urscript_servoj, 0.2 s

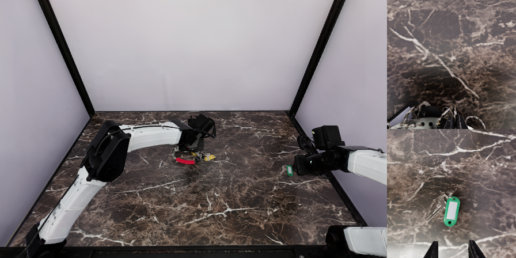R joints 3 67 35 -26 1 0, 284 -399 71, 52 -1 -85, -1 -100 0, 32. L joints -50 142 119 -37 -29 -40, 442 7 35, 63 -1 -77, -2 -100 0, 2. Camera -171 2 656, 76 0 -65, -1 -100 0
servoj([0.0516, 1.1640, 0.6073, -0.4594, 0.0122, -0.0015]) # right
rq_move(164) # right
servoj([-0.8710, 2.4805, 2.0711, -0.6543, -0.5012, -0.7063]) # left
rq_move(250) # left

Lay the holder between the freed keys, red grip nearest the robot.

servoj([0.0530, 1.1107, 0.6411, -0.4963, 0.0083, -0.0080]) # right
servoj([-0.8684, 2.4873, 2.0773, -0.6664, -0.4993, -0.7101]) # left
rq_move(255) # left
